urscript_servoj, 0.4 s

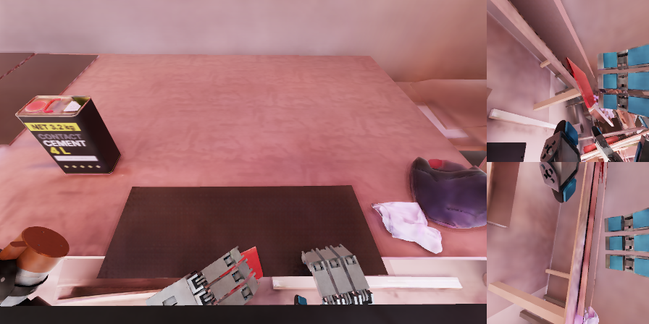R joints 97 -87 -14 56 -117 -111 -65, 284 -154 10, 70 9 -71, -67 40 -62, 70, tips -101 -54 142, -118 -138 144, -92 -157 141, -65 -174 139. L joints -119 -94 41 72 117 -80 65, 266 13 14, 58 -49 -65, 54 -38 75, 50, tips -101 60 139, -105 125 139, -78 140 137, -49 151 132. Torso joints 455. Base. Head 0 47. Camera 128 1 603, 68 -1 -73, -1 -100 1
servoj([1.6869, -1.5185, -0.2409, 0.9706, -2.0371, -1.9376, -1.1293]) # right
rq_move(130) # right
set_thumb([-0.101, -0.054, 0.142]) # right
set_index([-0.118, -0.138, 0.144]) # right
set_middle([-0.092, -0.157, 0.141]) # right
set_ring([-0.065, -0.174, 0.139]) # right
servoj([-2.0770, -1.6443, 0.7085, 1.2542, 2.0353, -1.3978, 1.1332]) # left
rq_move(167) # left
set_thumb([-0.101, 0.060, 0.139]) # left
set_index([-0.105, 0.125, 0.139]) # left
set_middle([-0.078, 0.140, 0.137]) # left
set_ring([-0.049, 0.151, 0.132]) # left
set_torso([0.455])
set_base([0.000, 0.000, 0.0000])
set_head([0.0003, 0.8186])

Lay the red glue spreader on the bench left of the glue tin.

rq_move(127) # right
servoj([-2.1027, -1.6587, 0.6950, 1.2192, 2.0235, -1.3969, 1.0913]) # left
rq_move(175) # left
set_index([-0.104, 0.123, 0.138]) # left
set_middle([-0.076, 0.138, 0.136]) # left
set_ring([-0.048, 0.149, 0.131]) # left
set_base([0.000, 0.000, 0.0004])
set_head([0.0003, 0.8173])
